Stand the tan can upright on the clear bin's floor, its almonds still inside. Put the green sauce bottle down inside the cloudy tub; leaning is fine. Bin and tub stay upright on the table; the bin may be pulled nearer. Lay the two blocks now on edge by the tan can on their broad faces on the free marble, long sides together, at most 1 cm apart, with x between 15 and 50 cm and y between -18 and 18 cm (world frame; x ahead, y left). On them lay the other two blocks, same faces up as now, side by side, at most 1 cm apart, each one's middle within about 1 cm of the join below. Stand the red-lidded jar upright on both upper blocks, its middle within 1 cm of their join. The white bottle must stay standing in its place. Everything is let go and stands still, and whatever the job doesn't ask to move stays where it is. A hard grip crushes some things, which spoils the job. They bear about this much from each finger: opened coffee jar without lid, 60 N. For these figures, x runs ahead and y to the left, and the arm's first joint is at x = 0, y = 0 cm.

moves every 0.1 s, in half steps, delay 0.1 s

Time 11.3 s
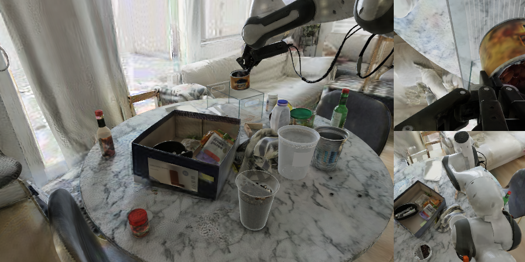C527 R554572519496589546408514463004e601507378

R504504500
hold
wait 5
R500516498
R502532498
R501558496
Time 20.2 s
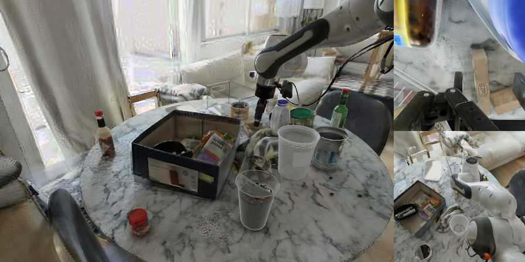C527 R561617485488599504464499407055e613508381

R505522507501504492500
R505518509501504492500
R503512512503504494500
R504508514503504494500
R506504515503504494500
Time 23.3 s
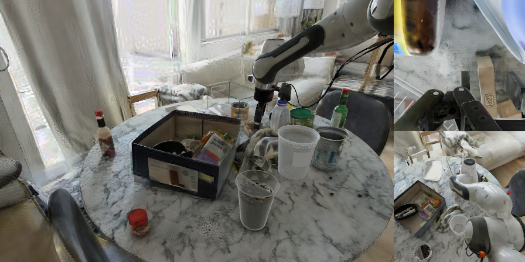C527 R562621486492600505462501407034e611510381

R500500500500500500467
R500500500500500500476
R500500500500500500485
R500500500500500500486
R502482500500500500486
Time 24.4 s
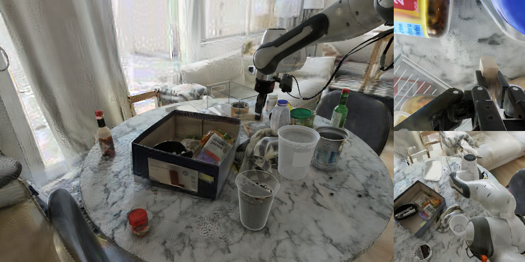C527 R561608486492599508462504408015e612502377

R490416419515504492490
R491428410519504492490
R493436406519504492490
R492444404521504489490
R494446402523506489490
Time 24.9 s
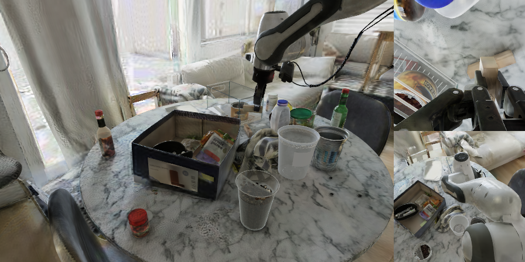C527 R556595474497599517462514409015e611484366

R494450404525506489490
R494450404527506489490
R496452404527506491490
R494452404527506491490
R494454404527506493490
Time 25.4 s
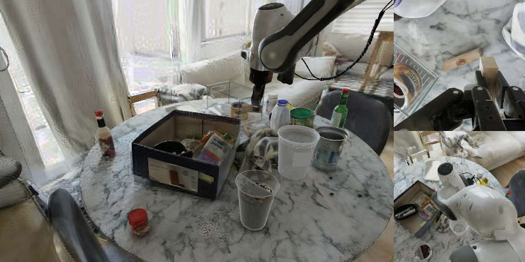C527 R552589459504596529462528412015e607472353

R494454404525506493490
R492458402526506495490
R492460402526506495490
R492462402526506495490
R492466402524506495490
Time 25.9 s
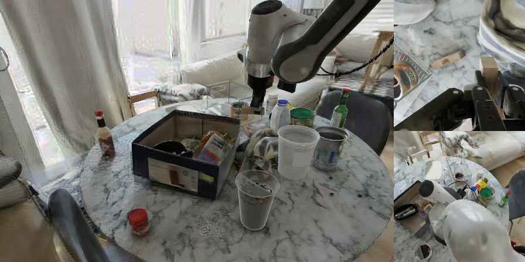C527 R549584440513589544462545419014e605463337

R494468402522504495490
R498472403522506495490
R502474403519506494490
R504476403519506494490
R504480401517504494490
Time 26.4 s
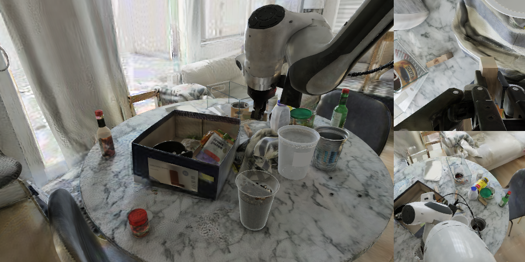C527 R547582423518582554463556426015e605458325

R506484401518504496490
R510490402516504496490
R514494404514504496490
R519500405510504499490
R521504407508504501490
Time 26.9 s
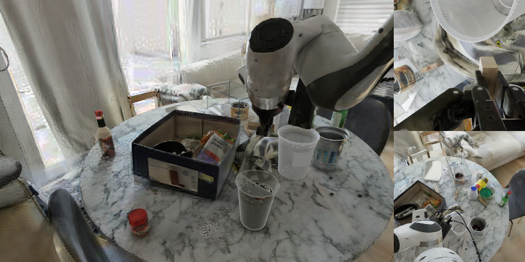C527 R549583405523577559464563432015e607456315

R527510412506502501490
R532516415
R539522421
R541528424
R544534432
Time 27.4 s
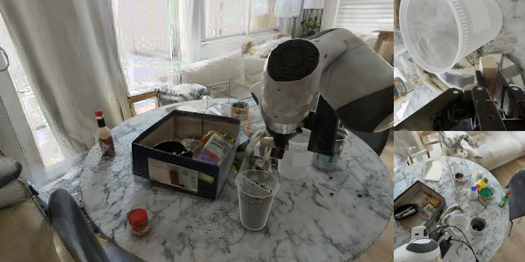C527 R555589391525576560464565433015e609455308

R543538436503500506490
R544544444501498506490
R542548450501498508490
R543554458499498508490
R544558462499498508490
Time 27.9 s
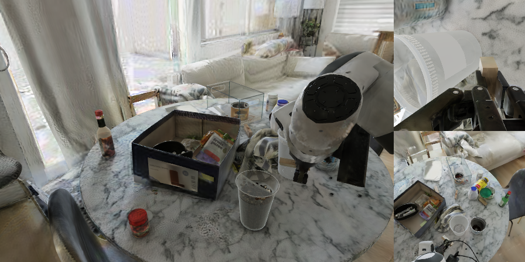C527 R567599380525574562465567435015e609455306

R545568470497500506490
R541570477495500507490
R526558483493502505490
R515556488493502505490
R507552493495502505490
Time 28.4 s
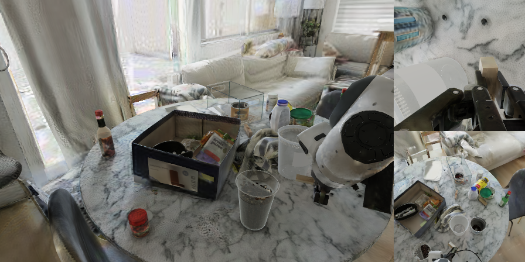C527 R576609376523574563465567435014e606456312

R506550499495502505490
R504546501496504502490
R499536504496504502490
R493532507
R491528507
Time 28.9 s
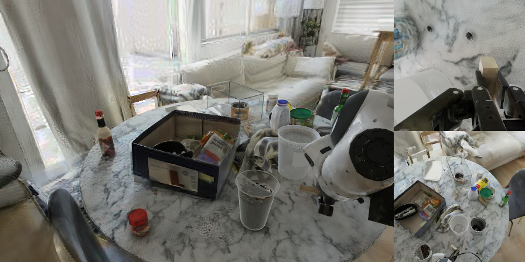C527 R578615374523575562464566434014e603458320

R491528507
R493528507
R493528507
R493524507
R493518507
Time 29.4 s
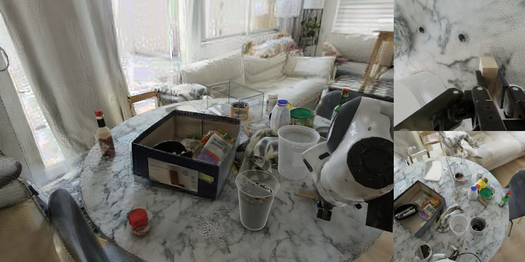C527 R578619374522575562464566434014e601459325

R493514507
R493510507
R493508507
R495506507
R496504502
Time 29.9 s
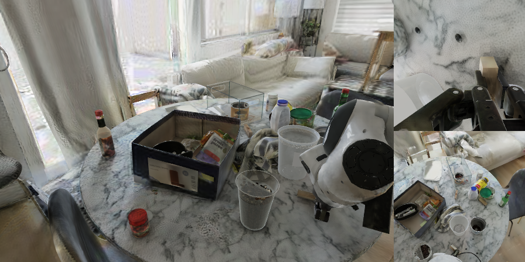C527 R577620375523575562463565434014e600460327

R496504499
R498502496
R498500496
R498500496
R500500498500500500514
R500500500500500500508
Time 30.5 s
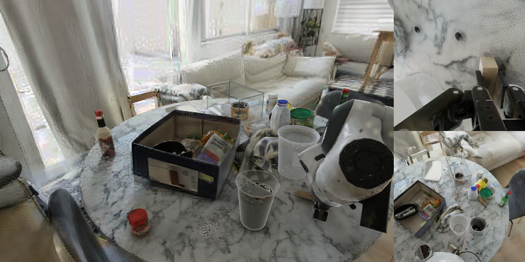C527 R577620376523575562463565434014e599461328

R500500500500500500508
hold
R497496492
R492492485
R487482475
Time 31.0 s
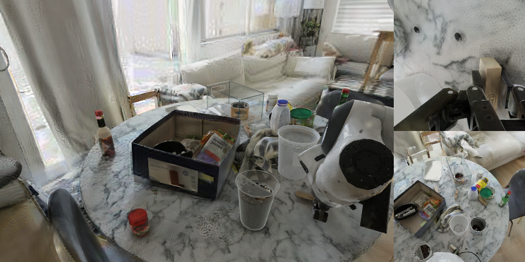C527 R577620376523575562463565434022e599461327

R484474468
R481456460
R483440460
R477414481500502500528
R472394501498506500528
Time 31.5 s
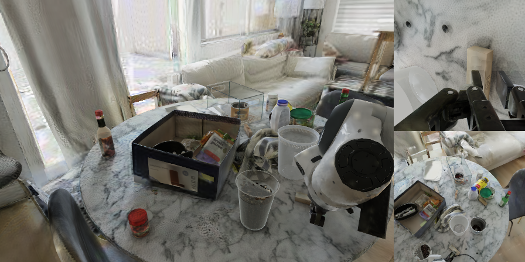C527 R572617370523577560461564434025e601459321

R469386526496508502525
R467384540495510505516
R470394550493512507507
R472404554491514507500
R477416557489516507500
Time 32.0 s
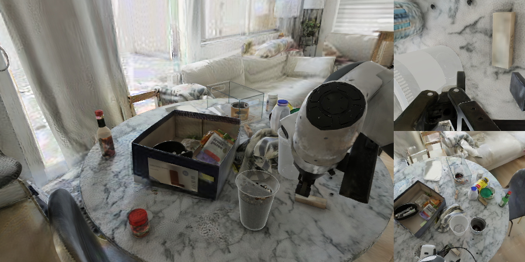C527 R566601376526579555454561435051e609455307

R477424559489516507500
R480432565487518506500
R484436570487520506500
R487444574485522506500
R487452578485522506500
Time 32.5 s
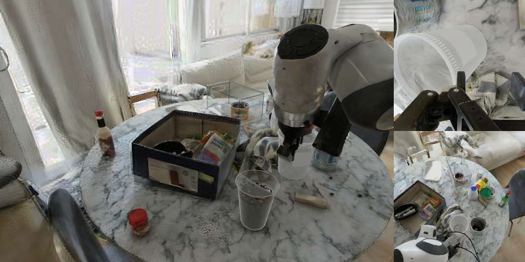C527 R560587390527585546440552439050e613455305

R488464582483522506500
R488474586481524506500
R491486590479524507500
R489492592479524509500
R489500594479524511500
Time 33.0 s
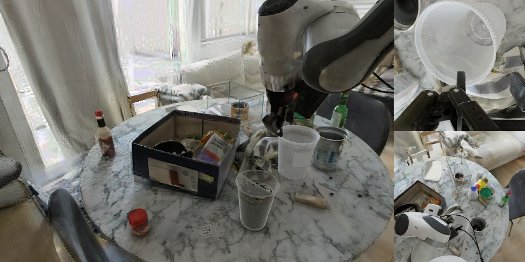C527 R559580406528590534428543446050e610456314

R487506594479526511500
R487512594481526510500
R485516594481526512500
R485522592482524514500
R485526592482524514500
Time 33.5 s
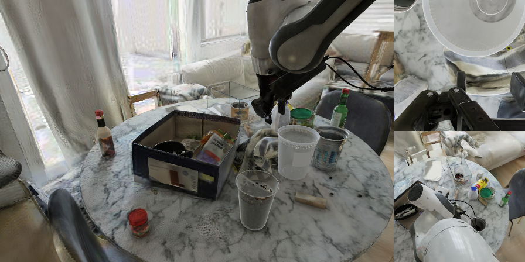C527 R557582424525594523416533457050e605460328

R485530591482524514500
R485532591482522516500
R483536589484522516500
R483538589484522516500
R480542587484520516500
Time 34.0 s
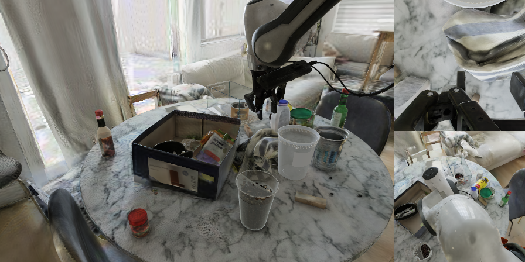C527 R556588441519597513407522470050e600467343

R478544587486520518500
R478546587486520518500
R480548585486518518500
R480550583488516518500
R478550583488516518500
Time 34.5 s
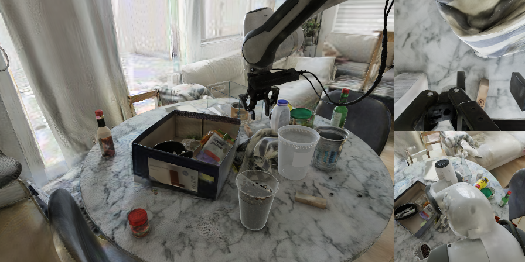C527 R555597456512599506402513483050e597478357

R478552581490514517500
R477550575490514517500
R479538557492508513500
R482534549491506511500
R483528540491504511500
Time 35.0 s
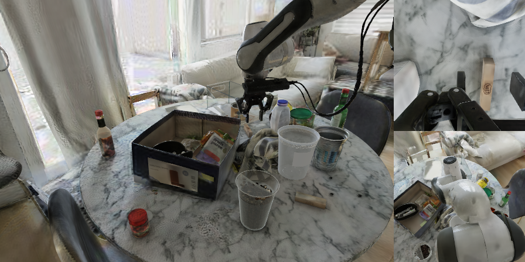C527 R553607469507600503401507492050e595490367

R482522534493504511500
R486518530493504511500
R489512522493502511500
R490510517493502509500
R492510513493500509500
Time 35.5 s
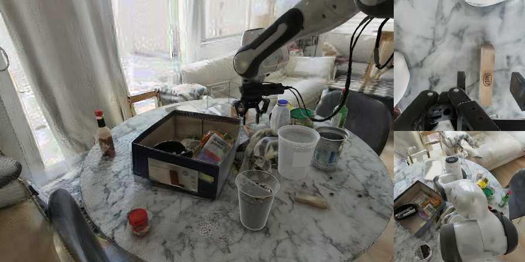C527 R552611474505600503400505495050e594497371

R491510509493500509500
R491510509493500509500
R493510509493500509500
R493506507495498507500
R494500503495498507500
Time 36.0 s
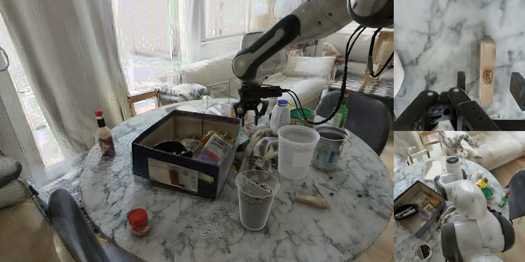C527 R551615476504600502400504496050e594501373

R494496499495498507500
R496492499495498507500
R496492497495498507500
R496492497495498507500
R498494496495498507500
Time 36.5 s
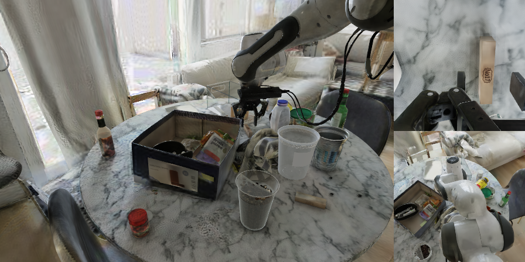C527 R550615477503600502400503496050e594502374

R500496498497498504500
hold
R498500496
R496500497
R496500497
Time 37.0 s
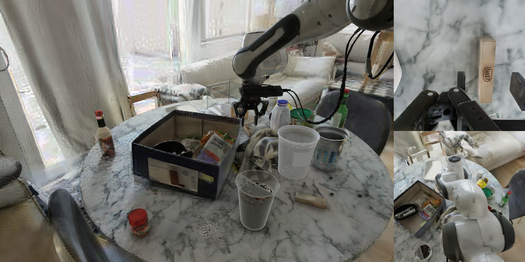C527 R551614477501600500400501495050e595502374

hold
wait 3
R500510502500498500500
R499518504500494500500
R497518504500494500500
R497520506
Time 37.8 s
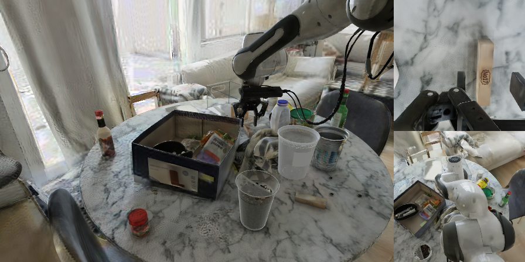C527 R550615476501600500400501493050e595503374

R497520508
R497520508
R497514510
R497516510
R497516512
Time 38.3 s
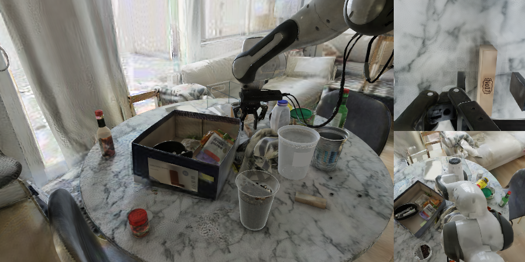C527 R550618475501600498400501492050e594505375

R496516513
R496512515
R496506515
R496504515
R496502515
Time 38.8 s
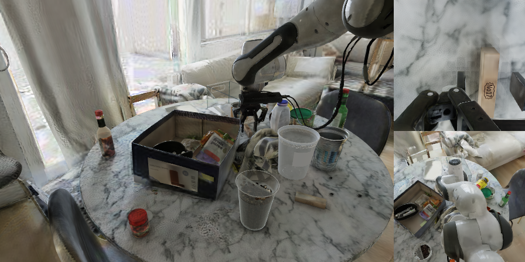C527 R550620475501600498400501492050e594506376

R496502513
R497502510
R499502506
R500502504
hold
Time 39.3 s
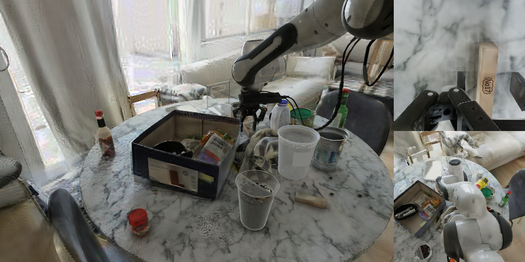C527 R550621477500600500400500492050e594506376

hold
hold
hold
R502500500500500500460
R502500498500500500460
R502500498500500500460
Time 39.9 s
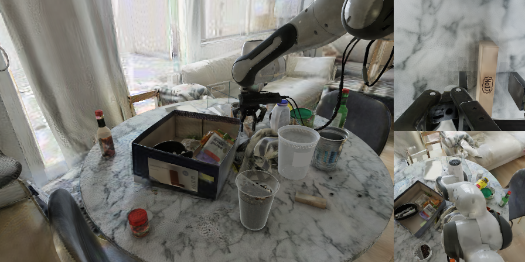C527 R550621477500600500400500492042e594507376

R502500498500500500463
R502500498500500500472
R502500498500500500482
R502500498500500500486
R502500498500500500486
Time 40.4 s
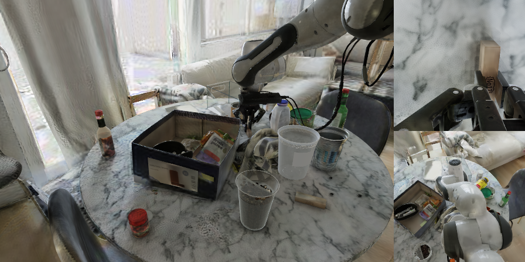C527 R550621477500600500400500492014e594506376

R501480496500500500486
R501460496
R502424484500500496490
R502390469499500492490
R503380443499500488490
R507380423496502484490
R511396406498500480490
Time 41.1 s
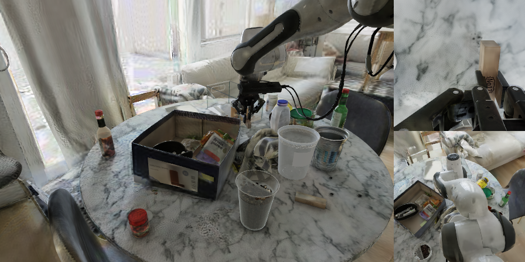C527 R548608476501600502400501490014e594499372

R516410399497500478490
R521422395497496478490
R523430392499494478490
R527434392499492478490
R529436390501490478490
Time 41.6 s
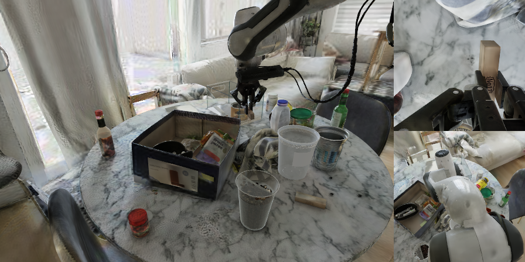C527 R547594463511599503402511484014e593485362

R529440388501488478490
R528442386503488477490
R530446383503486477490
R532448383505484477490
R534452385507484477490
